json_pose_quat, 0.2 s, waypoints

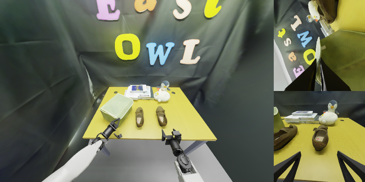R 448 -192 106, 98 5 -21, 5 -100 0, 89. L 517 215 147, 87 -49 -1, 25 47 -85, 9. Base. Camera 154 59 739, 79 1 -61, 1 -100 0
{"right": {"position": [0.448, -0.192, 0.106], "rotation": [0.014, -0.779, -0.020, -0.627], "gripper": 0.089}, "left": {"position": [0.517, 0.215, 0.147], "rotation": [0.508, -0.173, 0.690, -0.486], "gripper": 0.009}, "base": [0.000, 0.000, 0.000]}

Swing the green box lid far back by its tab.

{"right": {"position": [0.447, -0.192, 0.105]}, "left": {"position": [0.517, 0.213, 0.155], "rotation": [0.504, -0.176, 0.687, -0.494], "gripper": 0.000}}
